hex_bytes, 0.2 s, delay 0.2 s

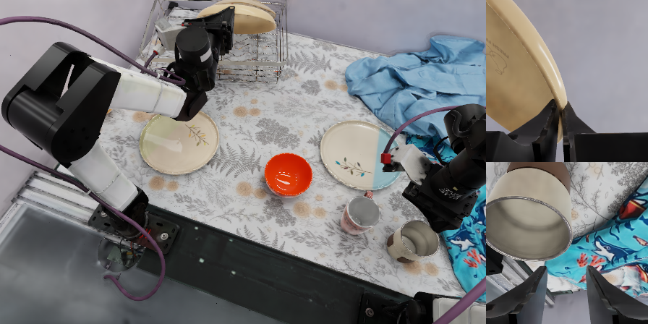R 378 576 199, -2 100 -3, 63 4 77, 30. L -31 435 623, 8 -10 99, -4 -99 -10, 3. Camera 697, 0 87 49, 100 0 0

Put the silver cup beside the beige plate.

8078258F97E380D7FEAE27F076D80A85181A835FFF
